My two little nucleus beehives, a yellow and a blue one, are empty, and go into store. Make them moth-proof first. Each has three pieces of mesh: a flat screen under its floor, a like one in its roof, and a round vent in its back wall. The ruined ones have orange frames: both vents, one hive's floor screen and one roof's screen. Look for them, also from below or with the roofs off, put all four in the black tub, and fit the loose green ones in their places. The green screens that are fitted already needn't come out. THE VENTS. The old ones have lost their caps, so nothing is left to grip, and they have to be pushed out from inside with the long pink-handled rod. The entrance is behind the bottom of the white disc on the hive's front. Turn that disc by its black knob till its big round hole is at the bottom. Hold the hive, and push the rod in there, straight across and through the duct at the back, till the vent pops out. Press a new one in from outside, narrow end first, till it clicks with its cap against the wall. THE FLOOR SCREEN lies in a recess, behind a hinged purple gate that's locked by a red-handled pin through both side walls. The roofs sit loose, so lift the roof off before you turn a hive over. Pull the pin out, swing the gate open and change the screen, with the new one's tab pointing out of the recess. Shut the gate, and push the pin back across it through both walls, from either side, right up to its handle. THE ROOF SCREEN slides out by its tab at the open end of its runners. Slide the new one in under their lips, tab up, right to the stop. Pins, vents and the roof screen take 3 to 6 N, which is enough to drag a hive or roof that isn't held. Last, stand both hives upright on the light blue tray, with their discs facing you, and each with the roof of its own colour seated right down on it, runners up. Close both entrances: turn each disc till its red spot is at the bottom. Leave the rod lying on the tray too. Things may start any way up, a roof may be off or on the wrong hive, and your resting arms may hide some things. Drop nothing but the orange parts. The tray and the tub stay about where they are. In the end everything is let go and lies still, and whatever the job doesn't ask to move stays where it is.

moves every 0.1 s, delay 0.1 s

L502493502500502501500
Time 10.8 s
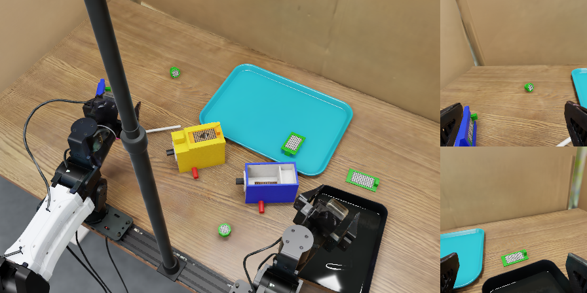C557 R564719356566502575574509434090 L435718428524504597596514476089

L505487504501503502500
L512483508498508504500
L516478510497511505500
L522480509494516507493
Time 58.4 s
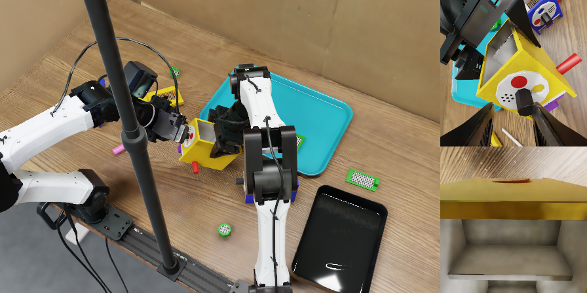C557 R490736404445583491516500401071 L475718403565574518460554425035

R495494501 L502504496498503501500
R495494502 L501504496498502501500
R495494502 L499492496498501498500
R495494502 L497480497499501496500
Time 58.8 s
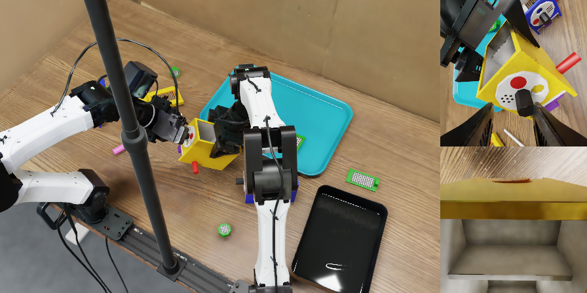C557 R490736404445583491516500401070 L475718403565574518460554426035

R496494502 L493476496499501495500
R500496503 L491474496500501495500
R503499503 L487475498499500495500
R510505502500502495490 L484474503500498494500
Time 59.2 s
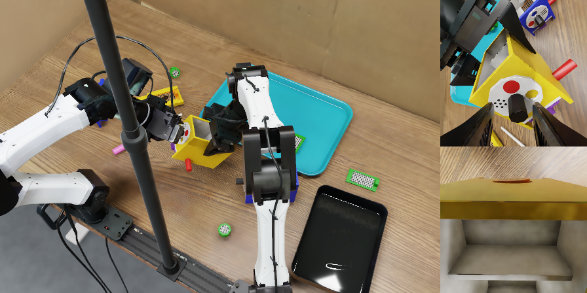C557 R485733404438578491518502402070 L472715401565575515459551425035

R518511502500503491490 L482483515500494491500
R520512502500503490490 L482496522499491489500
R518512500500502490490 L482510525496490489500
R516511500500501492490 L483520524493489489500
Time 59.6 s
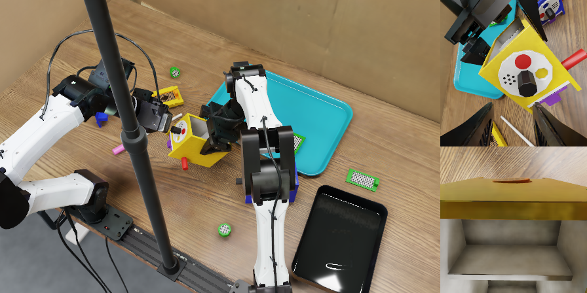C557 R484732404438578491517502402070 L466714406568571520470551420035

R513509499500501493490 L487516519493492490500
R509507498499501495490 L484515517493490489506
R505505498 L480516518493488487506
R502502499 L484512512495490490500
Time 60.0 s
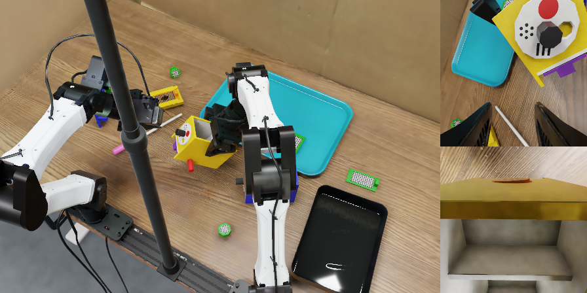C557 R487734404443581491516501401070 L460722414571566525487547413039

L483511510495490489500
L478512512496488487500
L481510509496490490500
L481510507496490489500
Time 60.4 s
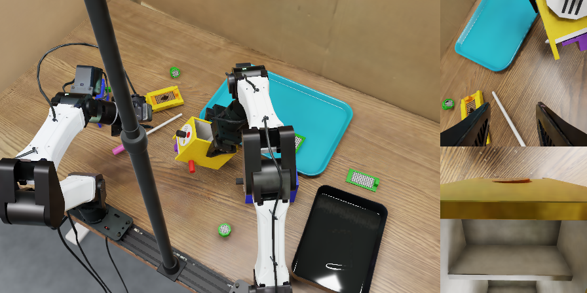C557 R487735404444582491516500401070 L452729419573561532506540409040

L477511510497488487500
L480510508497490489500
L479510505496490489506
L474512507497488488505
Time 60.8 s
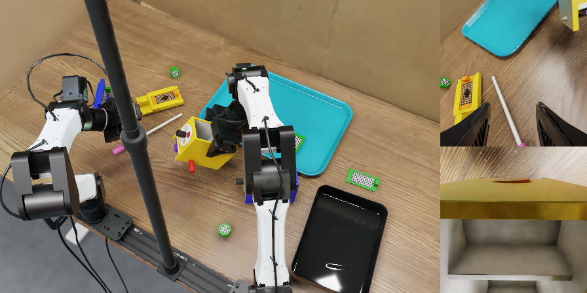C557 R488735404444582491516500401070 L445734421574556538521535409042

L478508506499490490500
L477510502498490489500
L473511502498488488500
L477510501498490490500
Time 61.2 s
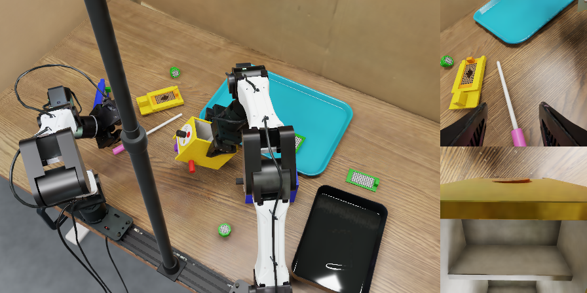C557 R488735404444582491516500401070 L437740423573551545537526411046

L474506501500490491500
L467503503501489492500
L466502504502489493500
L465505504504489495506
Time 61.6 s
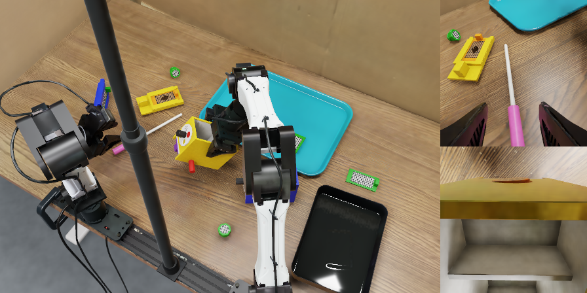C557 R488735404444582491516500401070 L428746422572547551552513416046

L463508504504489496506
L473506503504492497500
L487509502502497500500
L496511502499499501500
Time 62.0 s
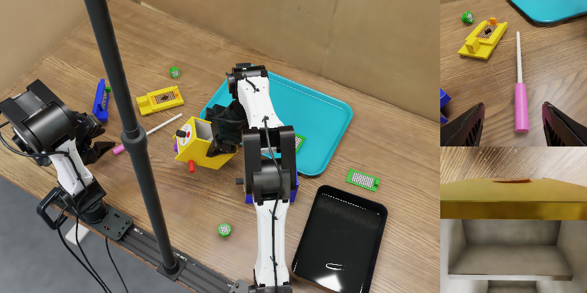C557 R487735404443582491516500401070 L421751420569544557561506421051

L499515499496499499500
L503516495493498497500
L505514497493499498500
L506511499495500499500
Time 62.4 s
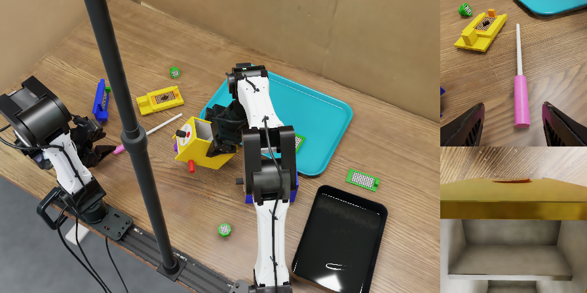C557 R487735404443582491516500401070 L420755420569545556561505421051

L506508500495500499500
L506508500495500498500
L505507501496500498500
L504507501495499498500
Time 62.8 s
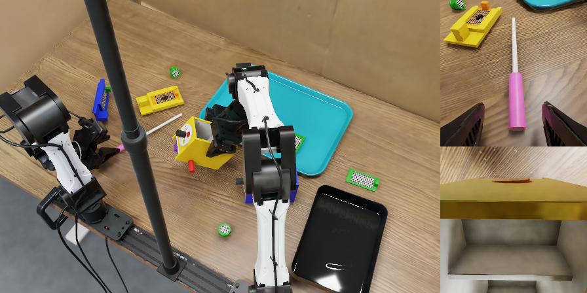C557 R487735404443582491516500401070 L423759420570548554559504419051

L504506500495499498500
L503504500495499498500
L502503500496498498500
L500501500498498499500
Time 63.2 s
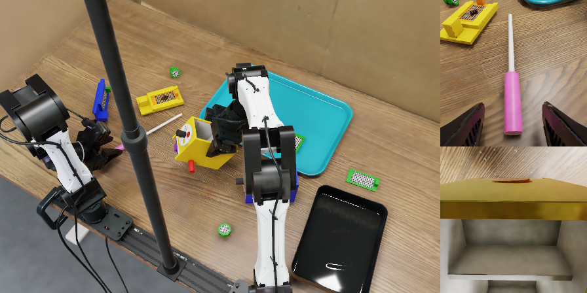C557 R487735404443582491516500401070 L424760421570549552559502419051

L500500500498498499500
hold
L498499501
L498499501
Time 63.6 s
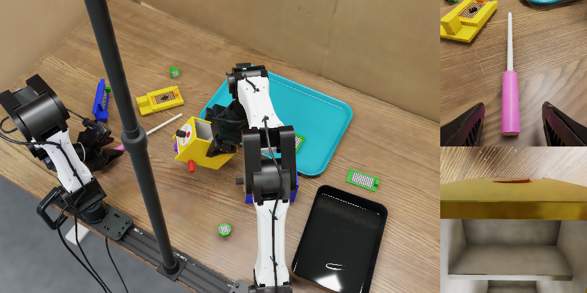C557 R487735404443582491516500401070 L424761420570549552560500420051

L498499501
L498499501
L498499501
L498499501
L499499501
hold
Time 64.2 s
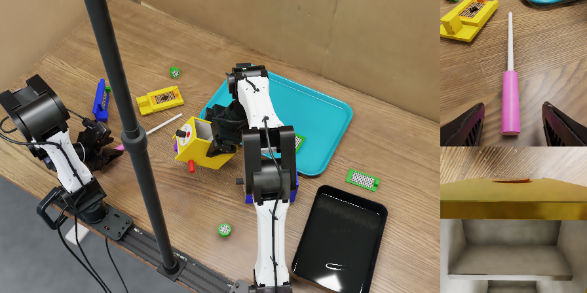C557 R487735404443582491516500401070 L424761420570549552560500420051

hold
hold
hold
L501501503
L503502504
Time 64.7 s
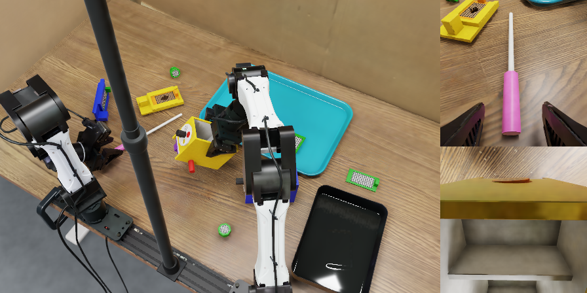C557 R487735404443582491516500401070 L424761421569549553560501420051

L508506506
L514509506498499497500
L518511506496498495495
L519512504493497493495
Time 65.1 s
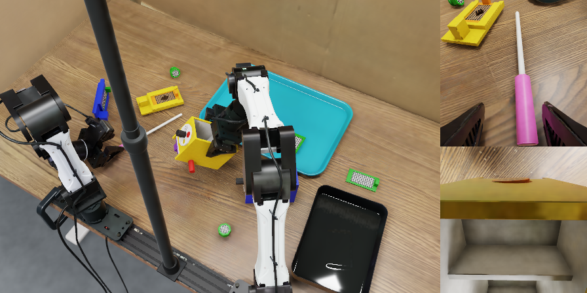C557 R487735404443582491516500401070 L425762426567549556559510420049

L517511499490497492500
L515511498490497493500
L512510499492498495500
L512510499492499495500
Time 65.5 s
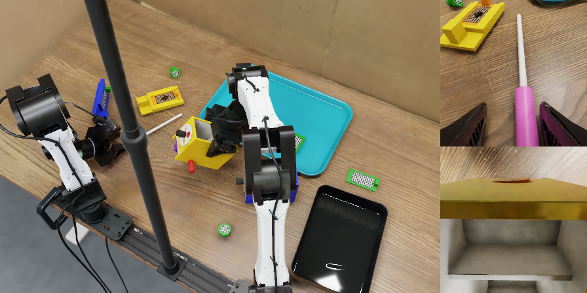C557 R487735404443582491516500401070 L428764428568548556561507421047

L509509496493499496500
L509509497494499497500
L509509498495500498500
L510509498494500498500
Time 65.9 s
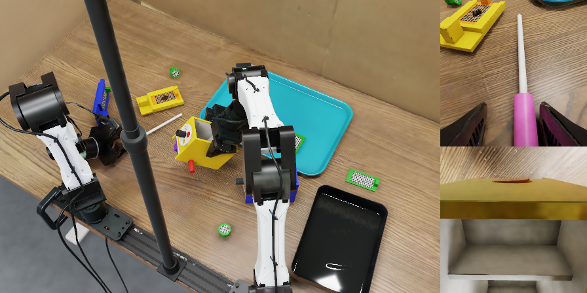C557 R487735404443582491516500401070 L430765429568548556562505421047

L508509497495500498500
L507508497495499498500
L506508495495499498500
L505507494495500498500
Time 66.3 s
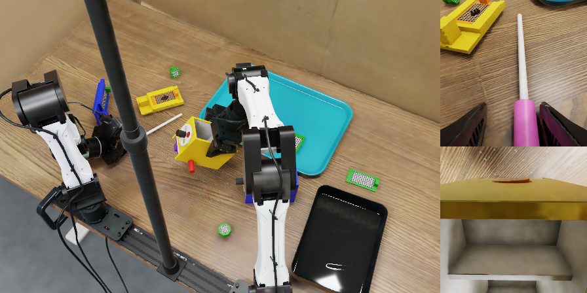C557 R487735404443582491516500401070 L432766430568548556562503422047

L504506494496500498500
L504505495497501499500
L504505495497501499460
L503504496498501499460
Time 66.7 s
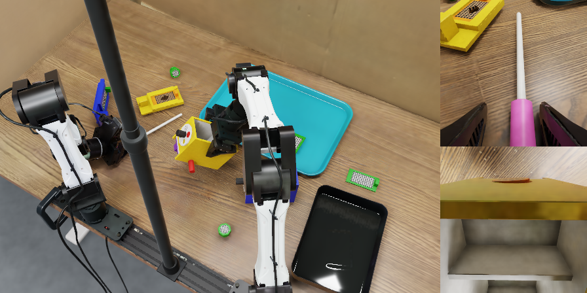C557 R487735404443582491516500401070 L432767430568548555562501422035

L502503497498500499476
L501502498499500500483
L501502498499500500483
L501502498499500500483
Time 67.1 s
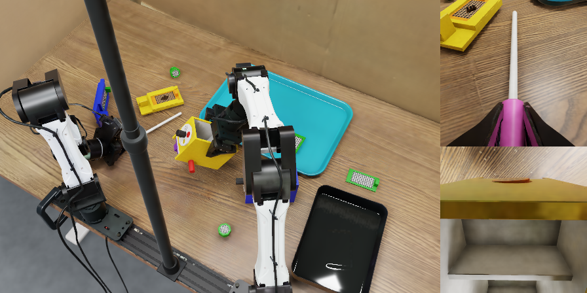C557 R487735404443582491516500401070 L433767429569548554562500421018

L501502498
L501502498
L500502498
L500502498
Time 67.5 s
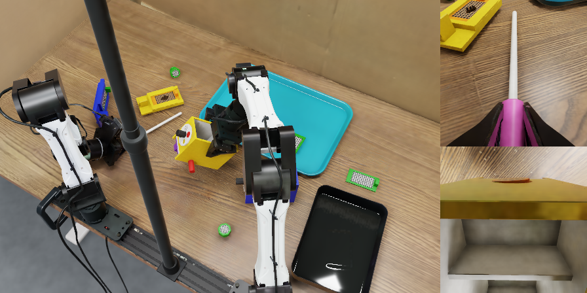C557 R487735404443582491516500401070 L433767429569548554562501421018

L500502498
L500502498
L500502498
hold
R505497496499501497490 L496495507501500502490
R510494493498503494490 L493487514503500503490
R518483488499505491490 L493479514505500503490
R524473485501505489490 L493472515507499504490
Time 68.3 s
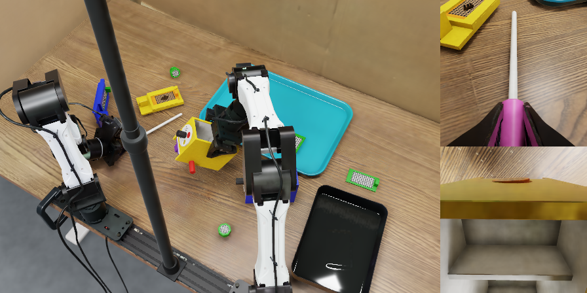C557 R488734403445583490515498401070 L433767428570549552562496421018

R533466479503506486490 L494460515510501504490
R540466474503506484490 L495450515512502505490
R542477473503505483490 L497445513513503504490
R543489473502504482490 L499444510513504503490
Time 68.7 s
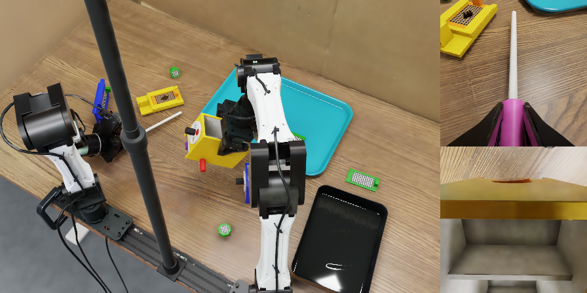C557 R499719395455589498508502400070 L434757427569552551562495421018

R539499475500503483490 L501448508512505502490
R539505474498503483490 L505449503511507502490
R541507474497503483490 L510448498509508501490
R541508473497503483490 L512447495510509501490
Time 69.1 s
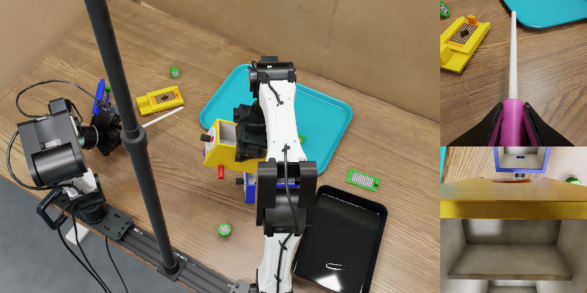C557 R508716388465594502503503400070 L436748423571554546559492420018

R542511476498503483490 L513449493510510501490
R542513478499502482490 L515451489508510501490
R543515479499502482490 L517453486508511500490
R533513487499501486490 L511462495510508500490
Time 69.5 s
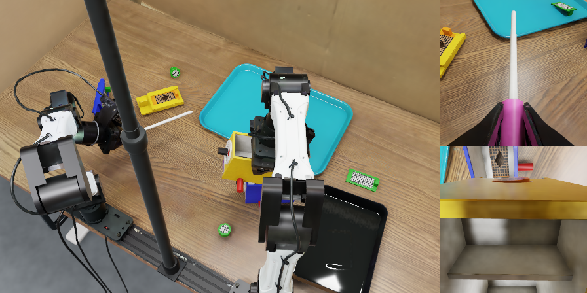C557 R519717380477597503498502400070 L441738415575555536551486415017

R533516485498501486490 L512466493508508499490
R534520483496501486490 L517467486504509498490
R539522477495502484490 L522464480503510497490
R532517484496501486490 L515468490505506498490
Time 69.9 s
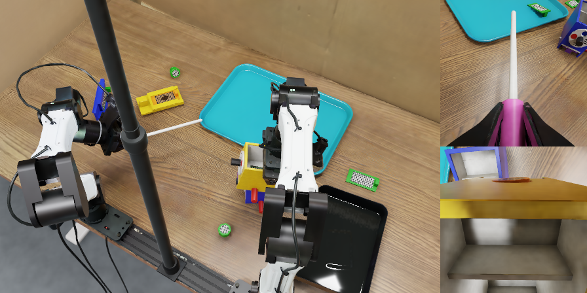C557 R528721374487599503494502400070 L448732406579556523540480410017

R531519484496500486490 L516472488503506497490
R533523483496500487490 L519474482501507496490
R537528477494502486490 L523475474499509495490
R530521482494501487490 L517477484501506496490
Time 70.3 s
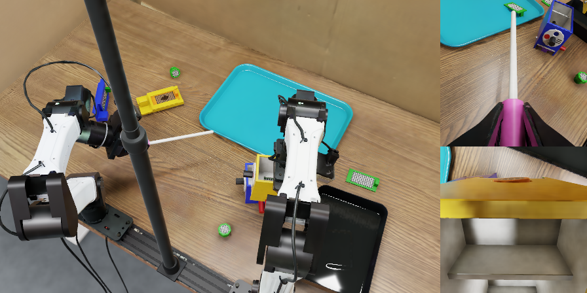C557 R534725370494600503491503400070 L453729399581556514532476408017

R529522483494500488490 L517484483498505496490
R530526484495500488490 L520490479496507495490
R534531479493501487490 L524495472494508495490
R527525481493499488490 L517497478493505495490
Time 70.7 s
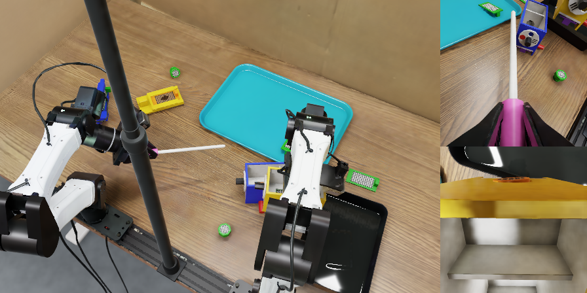C557 R541732366501600502488502401070 L459727391583555502520474406017

R525523483493499489490 L517499477491504496490
R524523485494499490490 L521500476491505495490
R525526483494500491490 L523502470490507495490
R520523482493499492490 L522508470487505497490
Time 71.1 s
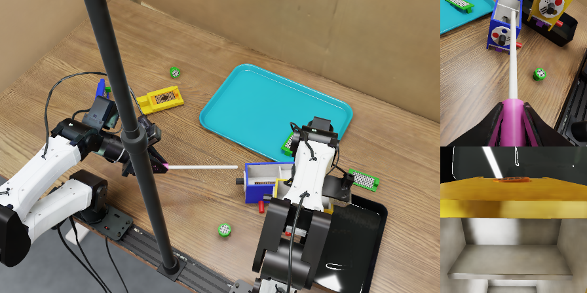C557 R546739362506600500486501401070 L466730382584553489508467406017

R516518483493499493490 L521511473487504497490
R513514486493498494490 L518512477488503498490
R512511489494498494490 L512506485490500499490
R511509491494498494490 L510504490492500500490
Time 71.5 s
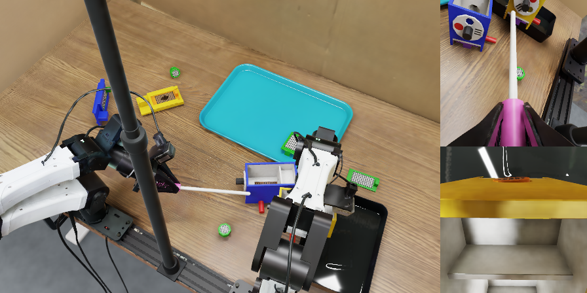C557 R549743359507600498485499401070 L473737371583549474498456410017

R510507492495498494490 L511504493494500499490
R510507493495499494490 L510505493495501499490
R510507493495499494490 L508503494496501499490
R511506493495499494490 L508499496498501498490
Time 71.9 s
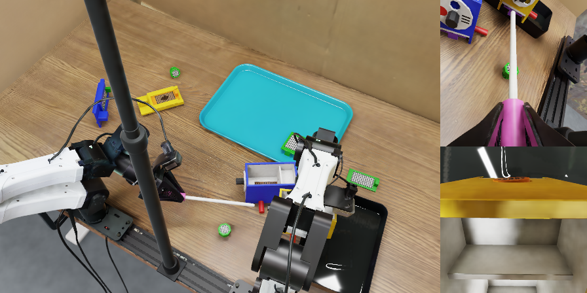C557 R549743359507600498486499401070 L476741368582549470497451413017

R509505493495499495490 L508497497499501497490
R507504495496499496490 L507496498499500497490
R504504497497499498490 L507495498500500496490
R502504498 L508495499500501496490
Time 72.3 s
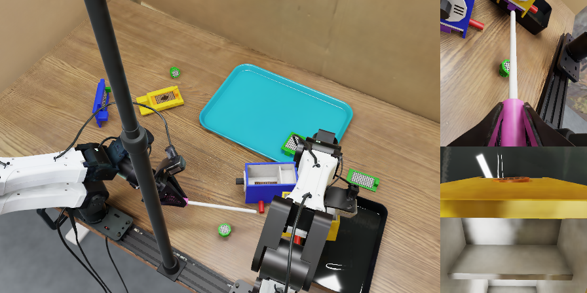C557 R551744357512599495486496401070 L477744366581549467497448414017

R500503499 L509495499500501496490
L507494499500501496490
L505491500501500496490
L504489502501500496490
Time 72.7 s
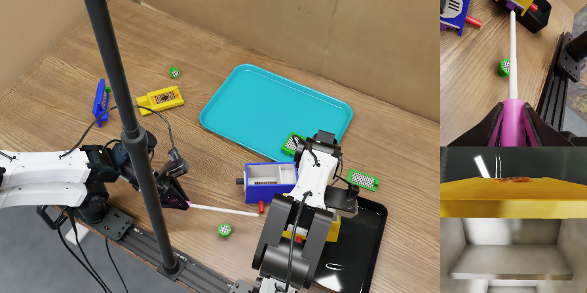C557 R551745357512599494487495401070 L478746365580549466497447415017

L505488502502500495490
L505488502502500495490
L505488502502500495490
L504488502502500495490
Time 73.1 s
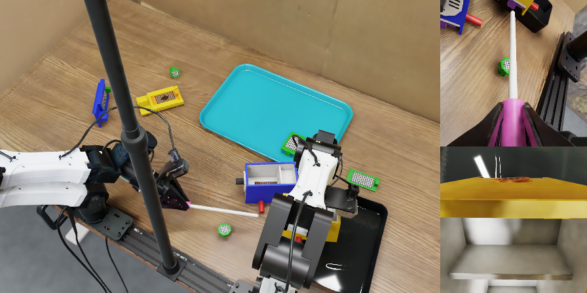C557 R551745357512599494487495401070 L478746365580549466497447415017

L504490502501501496490
L503492501501501497490
L502494501
L502494501
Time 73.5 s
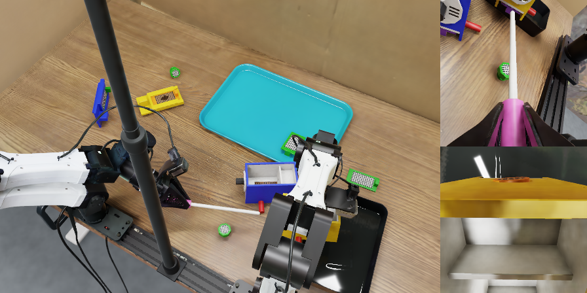C557 R551745357512599494487495401070 L479744366581548467496448415017

L502494501
L502495500
L501498501
hold
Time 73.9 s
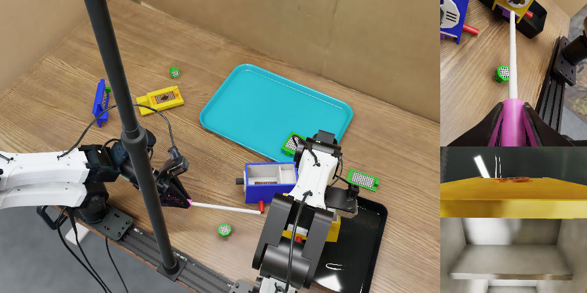C557 R551745357512599494487495401070 L479743365582547466494448415017

hold
hold
hold
hold
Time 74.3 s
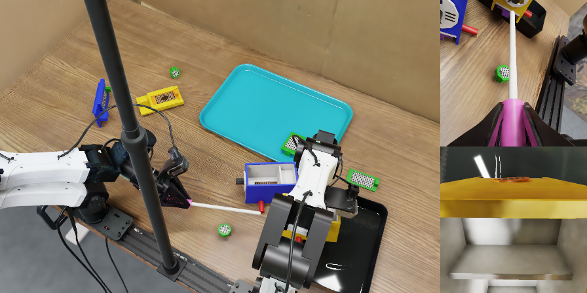C557 R551745357512599494487495401070 L479743365582547466494448415017

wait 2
L500500497499501499490
L501500495497502498490
L501504495497502497490
L500512494495502499490
L498521495494501501490
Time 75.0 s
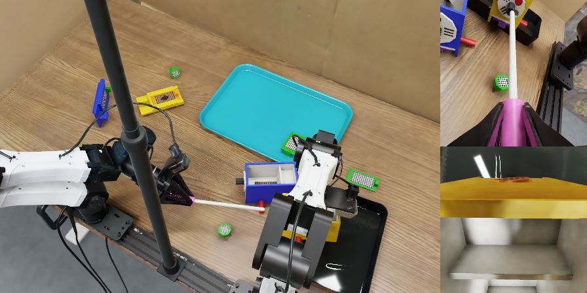C557 R551745357512599494487495401070 L482740366584541465489451414017

L496527495493500503490
L495526495494499504490
L493521495494499505490
L493520495495499505490
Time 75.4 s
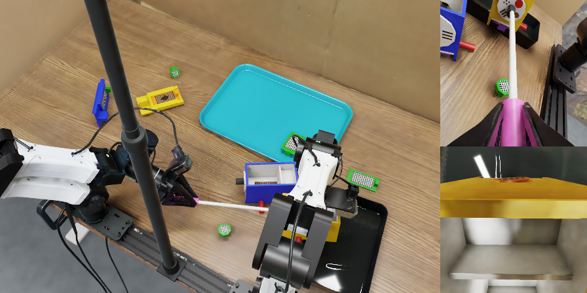C557 R551745357512599494487495401070 L483744366585539464487449415017

L495519495495499503490
L495519496495500504490
L493519495495500506490
L491516494496500505490
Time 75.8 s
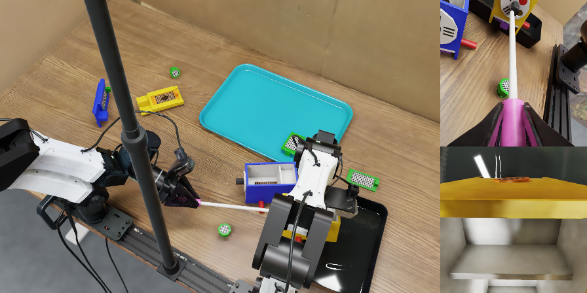C557 R551745357512599494487495401070 L485746367585538464487449415017

L491512495497500504490
L491512495497500504490
L491512495497499504490
L492512494497500504490
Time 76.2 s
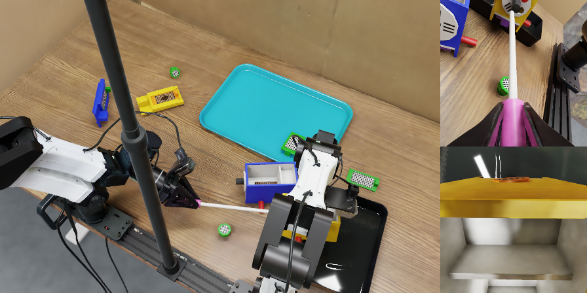C557 R551745357512599494487495401070 L484746367585538463487448416017

L493509496497499503490
L496505497
L498502498
hold
